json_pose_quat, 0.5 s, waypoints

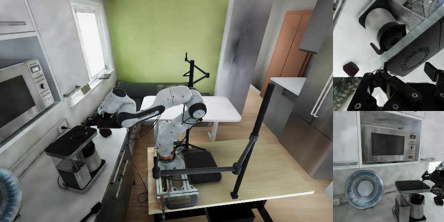R 461 46 380, 62 -17 -77, 71 54 45, 79. Camera 79 891 976, -8 -86 -50, -100 9 0
{"arm": {"position": [0.461, 0.046, 0.380], "rotation": [0.328, 0.474, 0.813, 0.088], "gripper": 0.079}}

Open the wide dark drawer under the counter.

{"arm": {"position": [0.384, 0.062, 0.364], "rotation": [0.223, 0.398, 0.889, 0.019]}}
